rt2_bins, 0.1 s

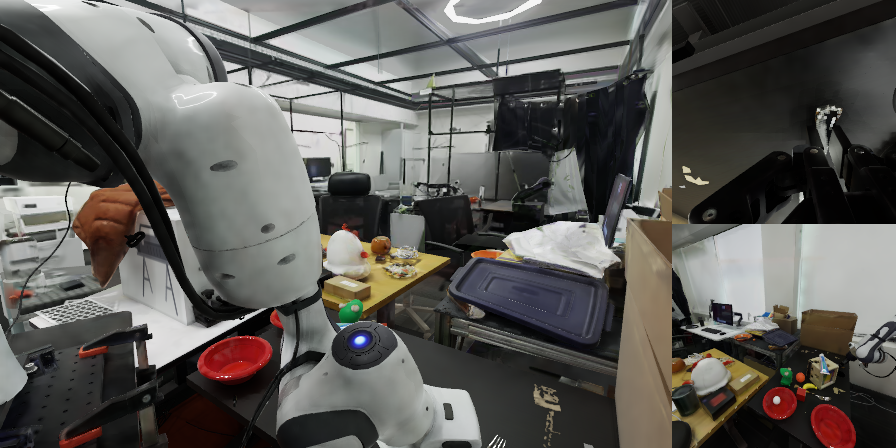R 562 -318 18, 45 -1 -89, 3 100 0, 13. Camera 205 -571 519, 55 82 -19, 83 -56 -2

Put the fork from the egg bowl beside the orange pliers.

0 128 128 128 128 128 128 159
